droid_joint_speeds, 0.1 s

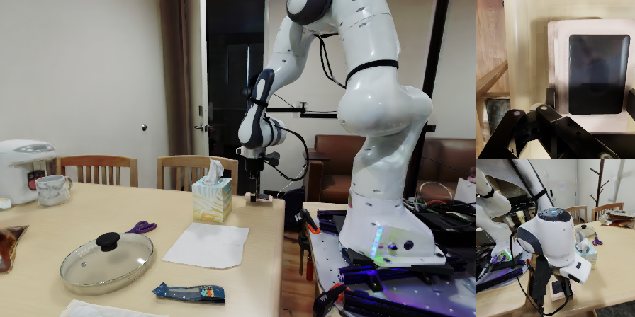R joints -49 22 4 -143 -3 163 -42, 324 -319 32, -2 3 -100, 0 100 3, 73. Camera 233 599 408, 17 -96 -23, -99 -17 1

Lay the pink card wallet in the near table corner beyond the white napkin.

[0.02, 0.03, -0.04, -0.05, -0.01, 0.07, -0.01, 0.62]
